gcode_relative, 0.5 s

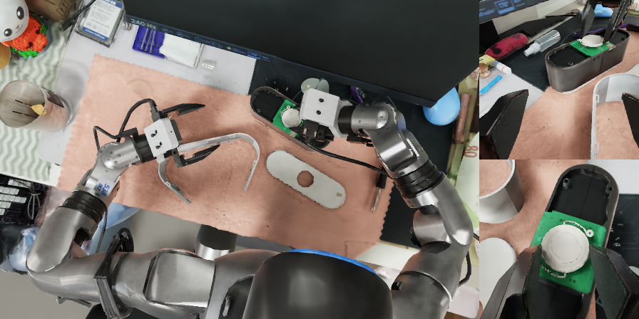R 283 13 80, -2 71 -71, 100 1 -2, 36. L 223 172 108, 55 -79 -26, -83 -56 -6, 73. Camera 142 92 765, 6 1 -100, 23 -97 0

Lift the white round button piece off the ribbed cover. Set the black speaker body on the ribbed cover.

T1 G91 G1 X-0.1 Y0.3 Z0.7 A0.0 B0.0 C0.0 S30.7
T2 G91 G1 X32.5 Y43.9 Z13.0 A-7.0 B-1.0 C11.8 S73.7
